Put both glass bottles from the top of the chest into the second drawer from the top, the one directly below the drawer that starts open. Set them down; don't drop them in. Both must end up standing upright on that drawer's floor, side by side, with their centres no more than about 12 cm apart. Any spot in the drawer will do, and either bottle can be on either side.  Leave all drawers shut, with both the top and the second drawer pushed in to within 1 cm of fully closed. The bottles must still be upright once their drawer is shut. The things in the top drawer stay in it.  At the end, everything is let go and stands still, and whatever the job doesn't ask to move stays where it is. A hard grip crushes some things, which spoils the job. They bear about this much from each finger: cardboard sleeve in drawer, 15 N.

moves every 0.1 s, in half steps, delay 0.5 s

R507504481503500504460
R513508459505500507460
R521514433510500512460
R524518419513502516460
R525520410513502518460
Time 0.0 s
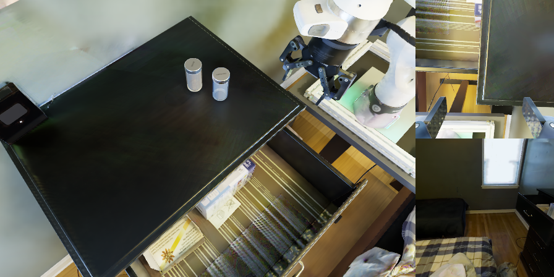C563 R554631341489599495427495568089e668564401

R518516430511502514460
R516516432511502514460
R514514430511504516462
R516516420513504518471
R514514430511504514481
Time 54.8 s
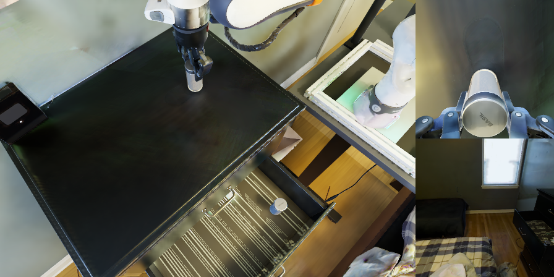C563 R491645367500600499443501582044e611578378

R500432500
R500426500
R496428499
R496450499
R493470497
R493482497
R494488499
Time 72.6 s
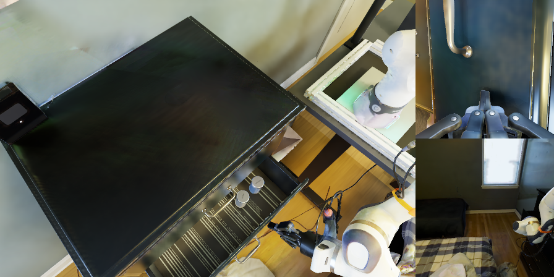C563 R551736286429552546464416540000e639607317

R443504569
R453504557
R464504547
R470504540
R477504532
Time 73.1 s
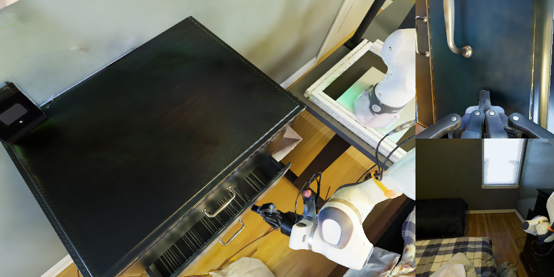C563 R539736300429552546464416540000e634605320

R481504530
R481504528
R481504528
R481504530
R479504530
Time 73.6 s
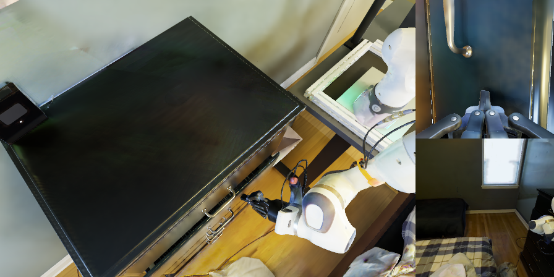C563 R531736309429553546464416540000e630605322

R483504527
R486504523
R489504518
R491504516
R491504516
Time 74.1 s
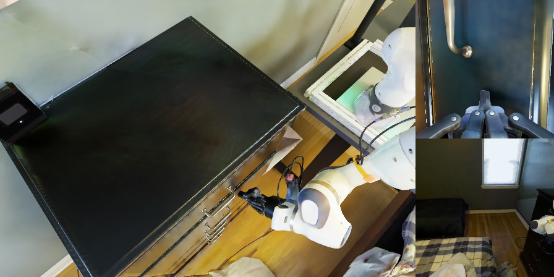C563 R528736311429553546463416540000e629605322

R491504516
R491504516
R491502516
R491502516
R491502516
R491502516
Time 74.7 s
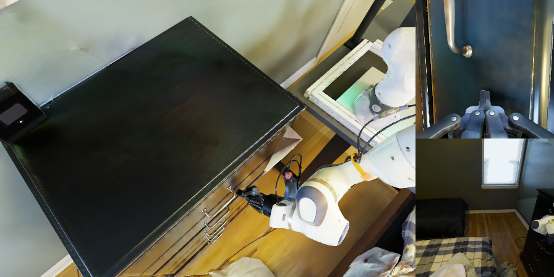C563 R527736312429553545463416540000e628605323

R491502516
R491502516
R491502516
R502494510
R514486501
R542464484
R569444465
R594428445502500500540
R614420431502500500540
R605432439502500498540
R589446452503500495540
R558468473503500495540
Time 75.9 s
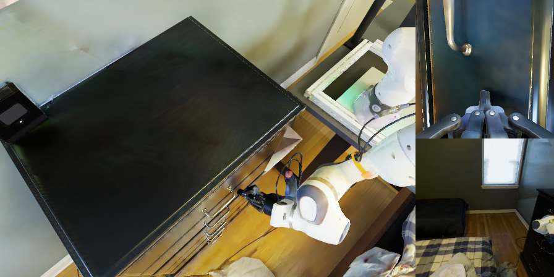C563 R529735312428553545463416540000e629603323

R534484488503502493540
R523494494505502495540
R519498495505502495540
R519500491505500495532
R518500489503500495523
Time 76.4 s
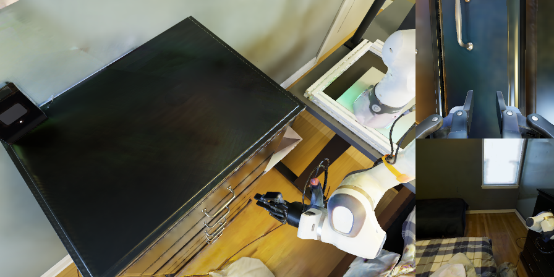C563 R542723303427552544465416541035e638594326

R516498487503500495514
R510496488502500498505
R505496491
R499496492
R497498494
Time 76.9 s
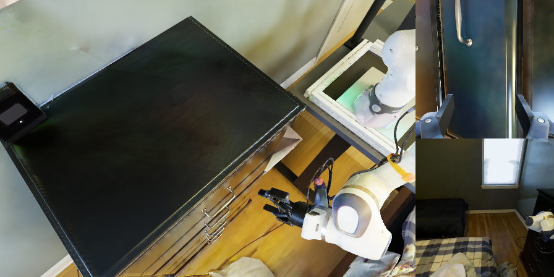C563 R544722303428552545465416541080e638593327

R495500497
R498502498
hold
hold
hold
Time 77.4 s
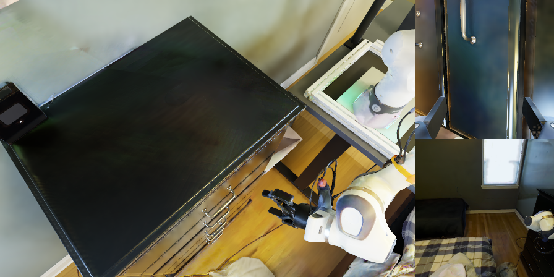C563 R546722302429553546463416540089e639592328

hold
hold
hold
hold
hold
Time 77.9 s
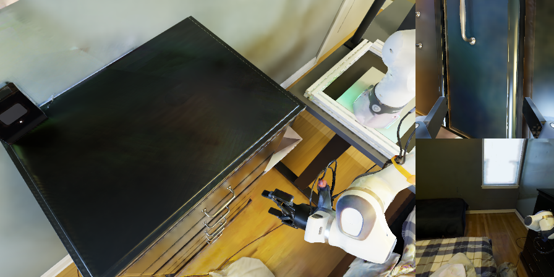C563 R546722302429553546463416540089e639592328

hold
hold
hold
hold
hold
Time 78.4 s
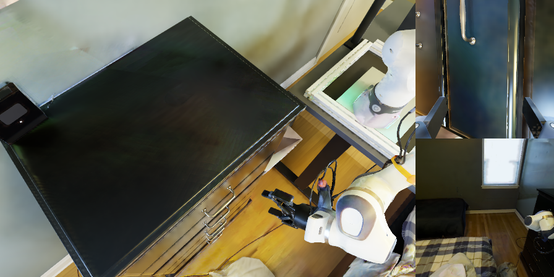C563 R546722302429553546463416540089e639592328

hold
hold
hold
hold
hold
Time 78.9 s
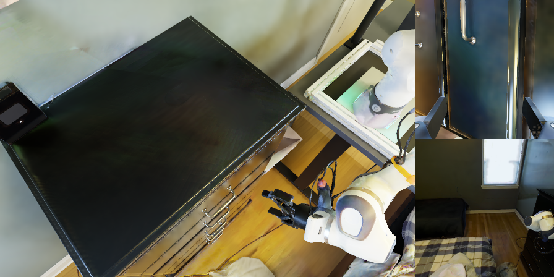C563 R546722302429553546463416540089e639592328

done
